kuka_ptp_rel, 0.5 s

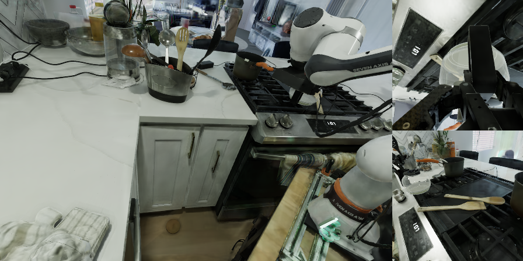R joints -29 -34 12 -153 -42 119 102, 318 -246 158, -13 -66 -73, 98 -18 -2, 28. Camera 221 625 449, 43 -65 -63, -75 -64 15

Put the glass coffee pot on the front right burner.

PTP_REL {A1 -6.74, A2 4.32, A3 -4.81, A4 2.74, A5 -4.87, A6 3.16, A7 -1.10}
GRIP(0.2)
